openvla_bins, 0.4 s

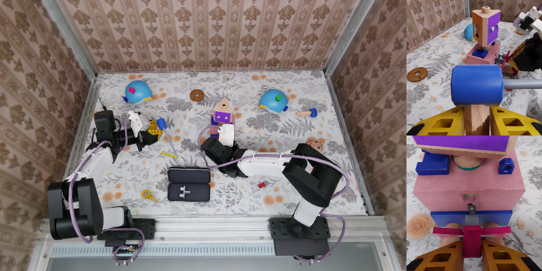R 80 26 994, 2 -39 92, 100 0 -2, 14. L -159 -22 906, 87 -25 42, 44 78 -44, 18. Camera 958, -3 -49 -87

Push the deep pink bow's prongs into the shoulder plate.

126 127 129 128 127 126 0 128 128 128 128 128 128 0
